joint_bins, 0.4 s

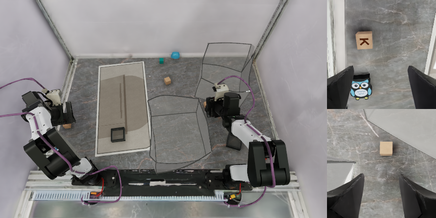R joints 5 77 34 6 -10 -4, 346 -242 76, 76 26 -59, 28 -96 -6, 54. L joints 41 80 56 -44 17 28, 239 467 98, 47 2 -88, 16 -99 6, 82. Camera -167 -24 966, 49 2 -87, 3 -100 -1

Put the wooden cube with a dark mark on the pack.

130 136 123 140 129 127 163 129 132 126 133 126 125 246
